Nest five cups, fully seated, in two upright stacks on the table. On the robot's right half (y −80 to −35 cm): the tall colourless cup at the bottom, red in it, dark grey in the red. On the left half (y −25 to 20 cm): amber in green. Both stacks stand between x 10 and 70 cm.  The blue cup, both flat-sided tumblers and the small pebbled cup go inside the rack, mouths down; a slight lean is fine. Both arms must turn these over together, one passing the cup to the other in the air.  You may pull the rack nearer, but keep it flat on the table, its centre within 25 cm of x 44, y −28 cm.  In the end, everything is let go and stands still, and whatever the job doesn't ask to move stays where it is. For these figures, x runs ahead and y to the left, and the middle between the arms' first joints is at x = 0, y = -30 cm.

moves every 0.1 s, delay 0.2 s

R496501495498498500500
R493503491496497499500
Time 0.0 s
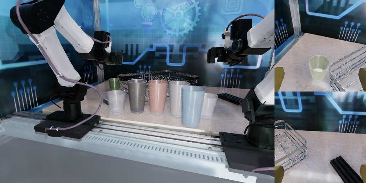C515 R594514448518524595598498482094 L460520490506522597600493496094

R484505480491492498500
R476504471488489497500
R469506464484485496500
R467508462482484496500
R475506471485487497500
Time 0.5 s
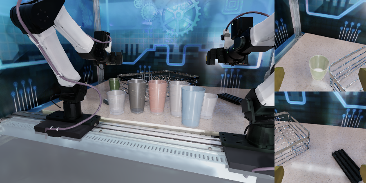C515 R589517441511534594599495490094 L460520490506522597600493496094

R475504471485487497500
R474504468484487496500
R477500473488488497500
R476498469488488497500
R476500466486488497500
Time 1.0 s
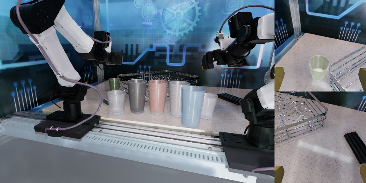C515 R580521431499551586600492506094 L460520490506522597600493496094

R479498471488489497500
R480498469488490497500
R480501465486489496500
R482499470489491497500
R484498468488492497500
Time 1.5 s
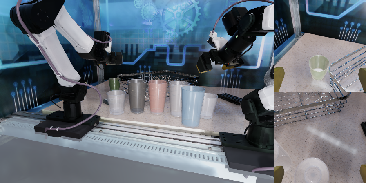C515 R568525419485567573596492526094 L460520490506522597600493496094

R485499466487493497500
R487497471489494497500
R487499470488494497500
R488502470487495497500
R489502473488496497500
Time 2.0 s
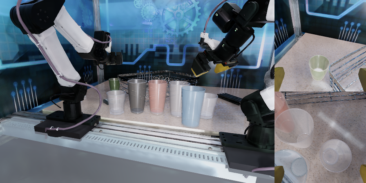C515 R560525409477576561591494542094 L460520490506522597600493496094

R491502476489497497500
R495501480491499497500
R495500483493499497500
R496499486494500498500
R498497490495500498500
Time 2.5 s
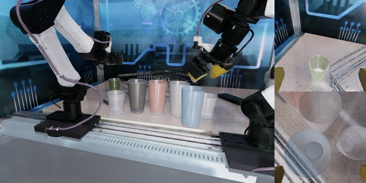C515 R553529399473585545585499552094 L460520490506522597600493496094

R500495493497501498500
R499494494498501499500
R498495493498500499500
R498496493498500499500
R498497493497500498500
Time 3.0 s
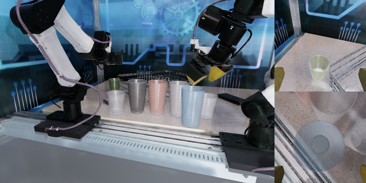C515 R551531395473588539583501555094 L460520490506522597600493496094

R500496495
R502494498
R503492499
R503491500
R502492500
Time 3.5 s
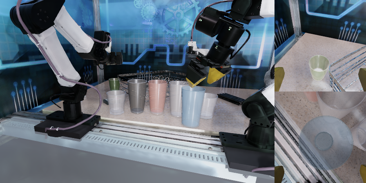C515 R549532393474590535582502557094 L460520490506522597600493496094

R502492500
R502494500
R503497500
R502500500
hold
